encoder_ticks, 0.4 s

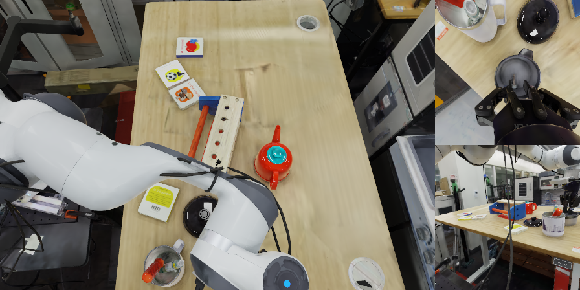R joints -24 52 -10 -54 10 100 10, 657 -359 62, -9 8 -99, 70 72 0, 37. Camera 588 -392 848, 3 45 -89, 100 -6 1
1774,2642,1939,1429,2158,3188,2167,37

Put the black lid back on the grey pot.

1775,2633,1939,1421,2157,3187,2168,38
